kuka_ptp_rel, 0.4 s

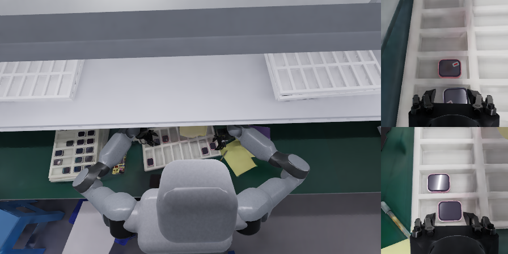R joints -16 37 -40 89 0 -19 -65, 423 -179 24, -5 30 -95, 98 19 1, 58. L joints 26 -44 20 -80 4 25 63, 470 204 28, 8 -40 -91, -98 -18 0, 65. Camera 6 -33 1343, 39 1 -92, -2 -100 -2

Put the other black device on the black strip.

R: PTP_REL {A1 0.02, A2 0.04, A3 -0.04, A4 -0.04, A5 -0.10, A6 -0.06, A7 -0.02}
R: GRIP(58.0)
L: PTP_REL {A1 -0.57, A2 -0.29, A3 0.14, A4 1.22, A5 0.18, A6 -0.77, A7 0.22}
L: GRIP(59.5)
